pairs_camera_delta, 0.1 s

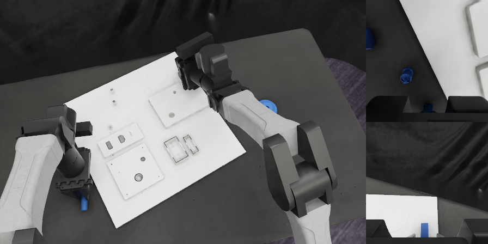R 7 -144 892, -50 -49 72, 83 -50 24, 33. L -246 186 749, 2 52 85, 99 -12 5, 12. Camera 780, 1 -42 -91

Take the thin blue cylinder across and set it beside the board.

R: position x=-4 y=+2 z=+6 rotation rx=+0.8 ry=-0.2 rz=+0.1 grip=-1 | L: position x=-1 y=+3 z=+3 rotation rx=-0.5 ry=+0.0 rz=-0.3 grip=-12
